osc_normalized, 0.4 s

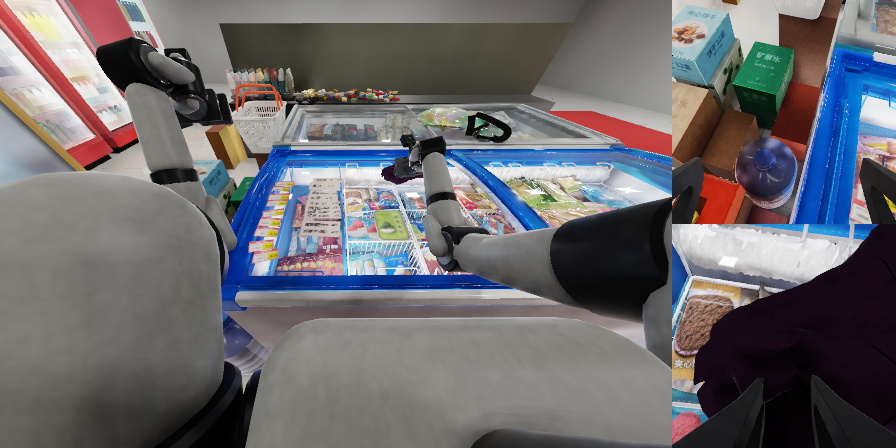R 740 -192 28, 71 15 -68, 19 -98 -2, 25. L 622 400 256, 81 24 -53, 29 -96 0, 89. Base. Camera 65 61 416, 70 0 -71, -1 -100 0

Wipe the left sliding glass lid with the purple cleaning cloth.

[-0.272, -0.188, 0.011, -0.056, 0.175, 0.076, 0.43, -0.001, 0.002, 0.142, 0.000, 0.000, 0.000, -0.98, 0.000, 0.000, 0.000]
